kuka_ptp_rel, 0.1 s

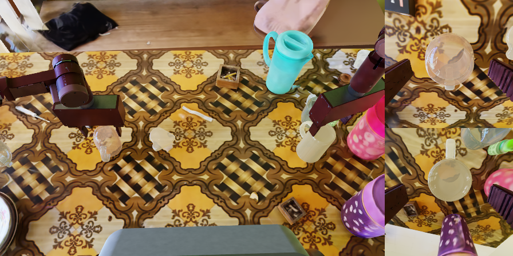R joints -4 36 16 -105 92 103 31, 427 -374 173, 0 0 -100, 34 -94 0, 92. L joints -11 54 13 -107 -96 81 -69, 463 257 103, 1 -1 -100, -2 -100 1, 91. Camera 23 8 898, 49 -2 -87, -3 -100 0

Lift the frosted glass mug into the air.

L: PTP_REL {A1 -0.50, A2 -0.04, A3 -0.35, A4 -0.02, A5 -0.52, A6 0.47, A7 0.08}
L: GRIP(91.6)
